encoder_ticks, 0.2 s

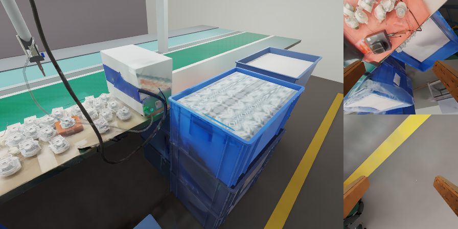R joints 116 -88 73 77 -10 -51 -159, 358 -433 -393, 25 -3 -97, 0 -100 4, 72. L joints -61 23 3 -65 -89 125 7, 486 774 208, -30 1 -96, -7 -100 1, 72. Base. Head 0 37. Camera 339 1 523, 80 0 -60, 0 -100 0
3372,1048,2882,2929,1934,1468,243,72,1354,2306,2087,1306,1034,3469,2129,72,0,0,2048,2048,2469

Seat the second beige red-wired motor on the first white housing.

3372,1048,2882,2928,1934,1468,243,72,1354,2306,2087,1306,1034,3469,2128,72,7,3,2040,2048,2468
